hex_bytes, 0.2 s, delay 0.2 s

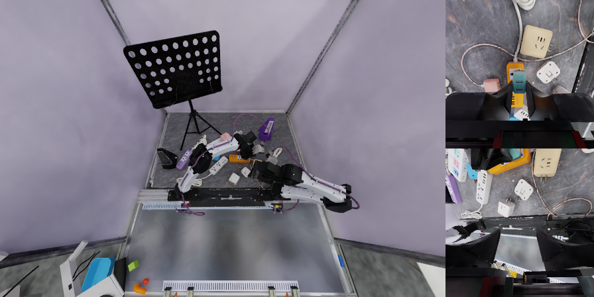R 193 769 229, -28 86 42, 90 39 -20, 87. L 167 857 404, 49 87 -2, -4 -1 -100, 26. Camera 941, -1 88 48, 100 1 0

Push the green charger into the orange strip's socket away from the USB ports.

8008008008008008000487D980D82E800800800DC7
